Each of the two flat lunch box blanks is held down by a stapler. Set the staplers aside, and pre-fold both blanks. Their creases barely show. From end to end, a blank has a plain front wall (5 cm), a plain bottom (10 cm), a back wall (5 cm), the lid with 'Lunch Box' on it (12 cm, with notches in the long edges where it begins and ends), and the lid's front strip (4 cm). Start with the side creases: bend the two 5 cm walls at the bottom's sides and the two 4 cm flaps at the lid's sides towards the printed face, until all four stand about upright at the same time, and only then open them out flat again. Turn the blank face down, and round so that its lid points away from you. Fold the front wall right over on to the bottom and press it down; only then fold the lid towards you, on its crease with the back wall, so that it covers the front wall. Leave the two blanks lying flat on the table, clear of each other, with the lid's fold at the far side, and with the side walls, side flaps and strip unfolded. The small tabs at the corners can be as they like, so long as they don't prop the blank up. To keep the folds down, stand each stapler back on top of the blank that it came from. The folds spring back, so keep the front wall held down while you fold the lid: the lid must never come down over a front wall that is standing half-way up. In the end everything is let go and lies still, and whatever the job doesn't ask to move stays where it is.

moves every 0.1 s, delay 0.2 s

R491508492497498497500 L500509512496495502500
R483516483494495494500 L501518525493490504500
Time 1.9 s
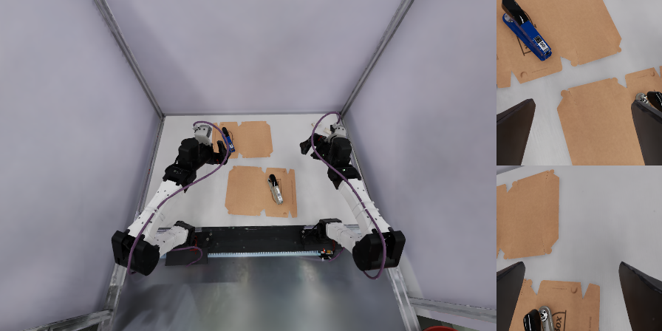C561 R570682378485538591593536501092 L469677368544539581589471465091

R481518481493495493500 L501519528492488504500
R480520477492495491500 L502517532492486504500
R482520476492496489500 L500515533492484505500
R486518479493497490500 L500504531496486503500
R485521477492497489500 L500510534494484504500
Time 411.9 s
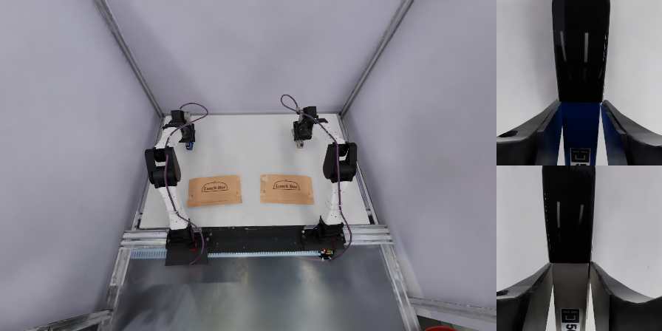C561 R571725419492585553599502513036 L417726417497583556600500505036

R486458503519493502490 L519456491514509500490
R485459504520493502490 L520457490515509500490
R485464493518492502490 L523462479514510500490
R487465499516494502490 L518463486513508500490
R486465501517493502490 L519463488513509500490
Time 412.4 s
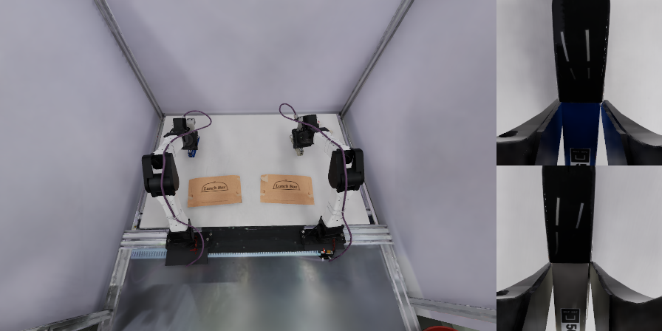C561 R567725405487584553598502520036 L424725403504582557600499495036

R485467500517493502490 L520464488514509499490
R484471489516492502490 L523470477512510499490
R486470497515493502490 L519469484511508499490
R485470499516493503490 L520468487512509499490
R485470500516493503490 L520469486513509499490
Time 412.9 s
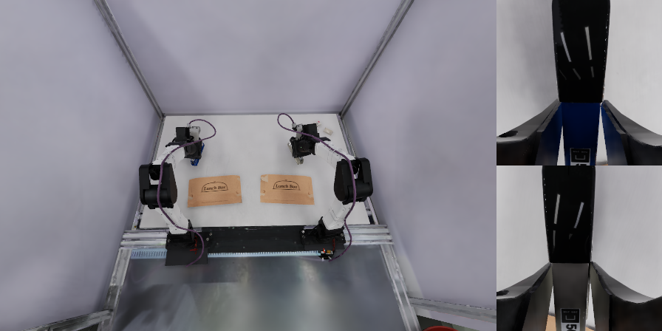C561 R564724393484584552596502527036 L430725392508582556599499487036

R484474489515492503490 L524475474511510499490
R485474497514493503490 L520474482510508499490
R483474497514493503490 L520473485511509498490
R483475497514493503490 L520475483511509498490
R482479487513492503490 L523481471509510498490
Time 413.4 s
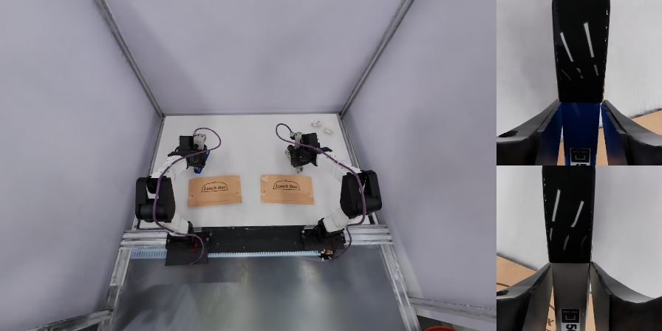C561 R560723379478583552593503535036 L438723379515581557597499477036

R485479495513494503490 L520479480509508498490
R485478495513494503490 L521477482509508498490
R484479494512494503490 L521480480508508498490
R482481485511492503490 L524486469506509498490
R485481494511494503490 L519485477506507498490
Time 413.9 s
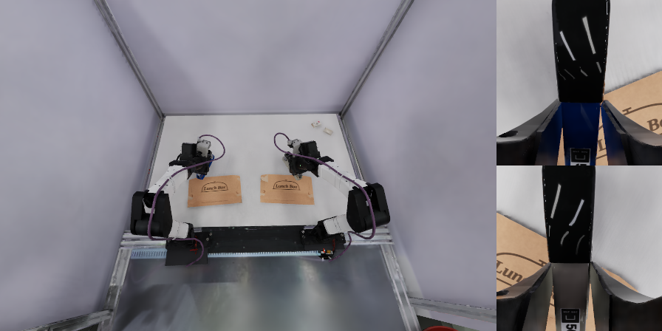C561 R557722368473581552590503542036 L444721369520579557595499468036

R486482492510495503490 L518485477506507498490
R486485488509495503490 L518486475506507498490
R483488478508493502490 L522490466505508498490
R486486488508495502490 L517489475504506498490
R491497503508499502490 L508500489504502498490
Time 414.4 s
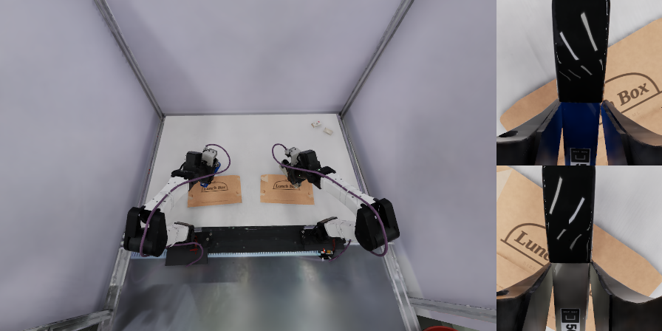C561 R553721357468580551587502550036 L451721359526578556591499459036

R495510516508503503490 L501513501504498498490
R496515519508504503490 L500520503504497498490
R494512523508503503490 L500516508505497498490
R492503528510503504490 L501505514508497497490
R490497532512503505490 L502499518509497497490
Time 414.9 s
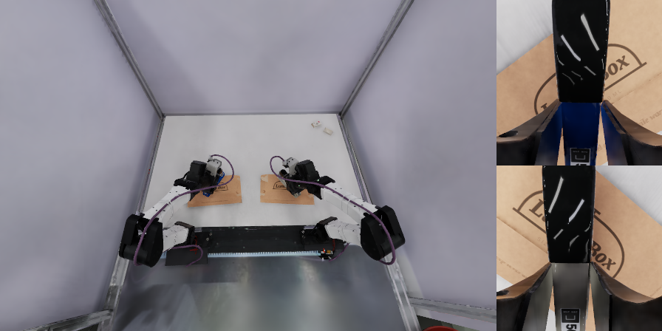C561 R552728346466582546583503556036 L455728348530581551588498452036

R492497530512503504490 L501500515508498498490
R494498526510503503490 L500501512506498498490
R494497524509503503490 L499500510506498499490
R495495523508503502490 L499497509505498499490
R496495522508503502490 L499496508505498499490
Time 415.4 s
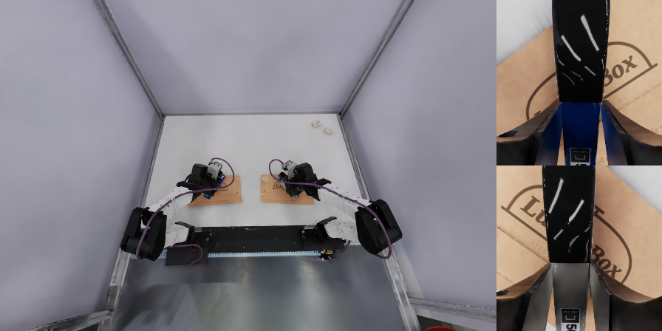C561 R552734346466582546583503556036 L455734348530581551588498452036

R498497519506503501490 L498498506504498500490
R499499517505503500490 L497500503503498500490
R500501515504503500490 L496502501501498501490
R500501515504503500490 L496502501
R500501514504503499490 L496502501
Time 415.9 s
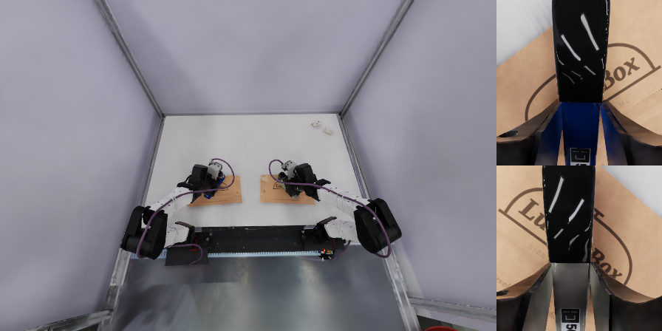C561 R551734347466581547583503556036 L455734348530580552588498452036

R501500514504503499490 L496501500
R501500514503503499490 L496501500
R501500514503503499490 L496501500
R501500514503503499490 L496501500
R501500512503502499490 L496501500
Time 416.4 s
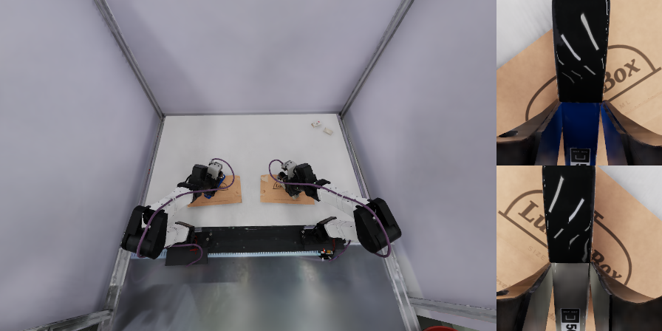C561 R551734347465581547583503556036 L455734349530580552588499452036

R501500508 L496501499
R501500506 L497501499
R501500506 L497501499
R502500505 L497501499
R502500505 L497501499
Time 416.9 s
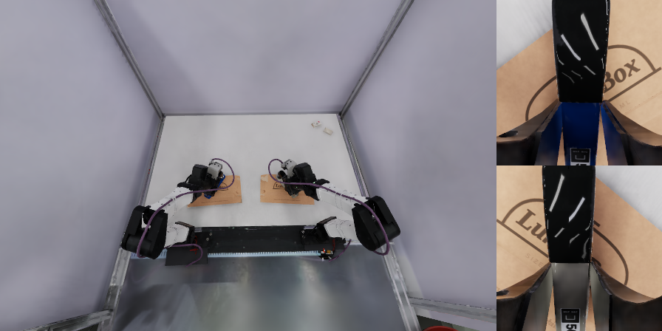C561 R551734349466580550583502555036 L455734349530580552588499452036

R502500504 L497501499
R501500504501501499528 L497501499500499500529
R501500504500501499528 L497501499500499500529
R501500504501501499527 L498501499500499500528
R502500502 L499501497
L500501497
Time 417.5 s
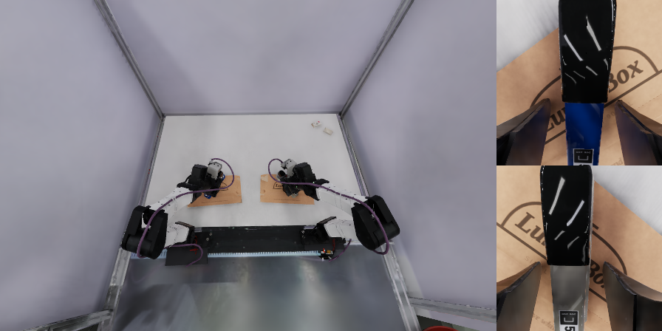C561 R551734350466579550583501555061 L455734349529580553588499453061

L500501496
L500501496
R502485496499500500506 L500486495499500500506
R503470493499500500506 L499471493499500500506
R504455491499500500510 L499456493499500500510
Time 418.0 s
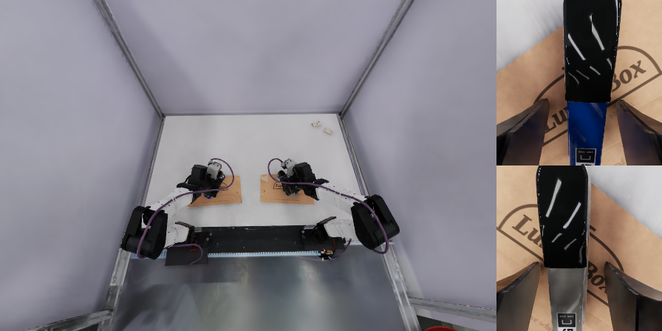C561 R551734351467579551584500554064 L454734349528579554588500453065

R503446490501500501506 L501442499502501499506
R504448486499500500509 L502439501503501498509
R507455481496500499506 L501443497501501499506
R513459482494500498500 L495448495
R517460485494500499500 L490449496
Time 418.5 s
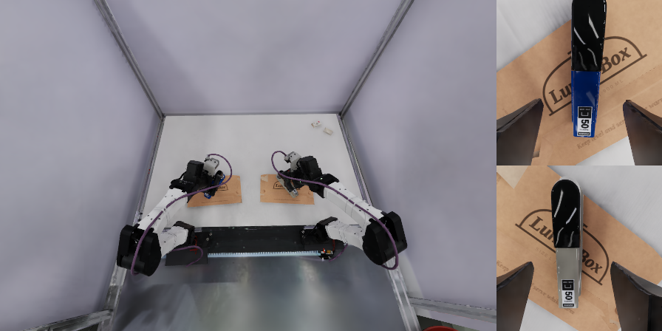C561 R552717351466577554584499554077 L453720347528580554589500454078

R521460487495500499500 L485449498
R522460488496498500500 L486448498500503498500
R512472487496496501500 L494461498501505498500
R504485486497494501500 L502474498501506498500
R497497486497494501500 L508487498501507498500
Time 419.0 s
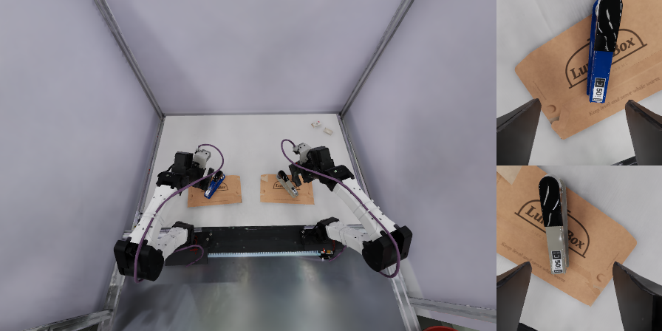C561 R558702350471579554587498550080 L446705346524581553591501458080

R495500488497494502500 L508489500502506497500
R494498491499495503500 L509487505504505497500
R493497493500496503500 L509486507505505497500
R495497495500497502500 L508486507505504497500
R496498496 L506489506504503498500
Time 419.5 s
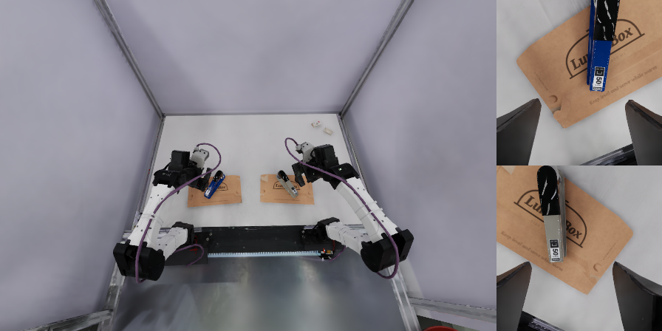C561 R560699348470580552586499551080 L445701344525583551590500456080

R497500498 L504494504502502498500
R498500499 L502498503
L500499502
hold
L500500502
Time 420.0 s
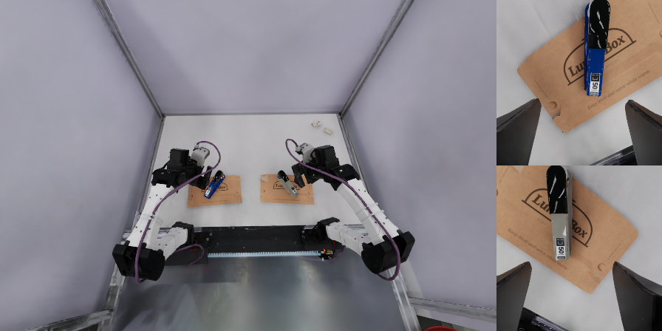C561 R559698347468580551585501553080 L447698345529580552588499453080

L499500502
L499500502
hold
hold
hold
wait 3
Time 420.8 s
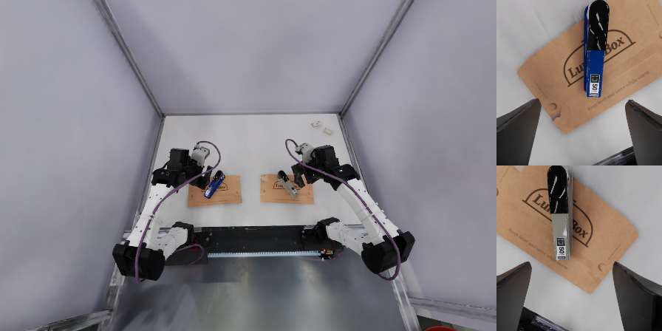C561 R559698347467580551585501553080 L447698346529580552588499453080

hold
hold
hold
hold
hold
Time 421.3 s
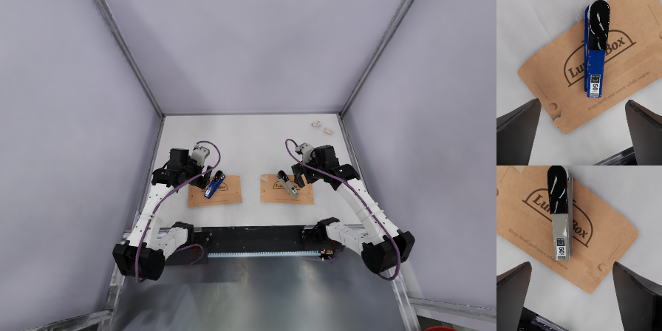C561 R559698347467580551585501553080 L447698346529580552588499453080

hold
hold
hold
hold
hold
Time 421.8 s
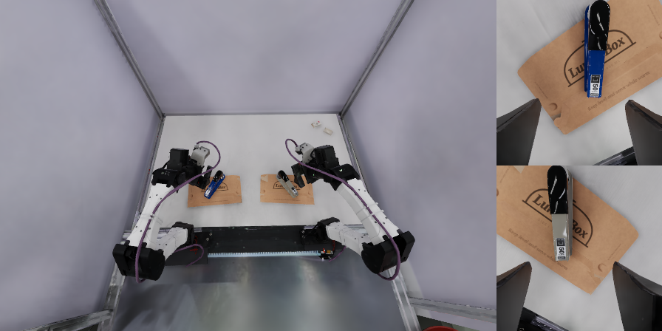C561 R559698347467580551585501553080 L447698346529580552588499453080

done
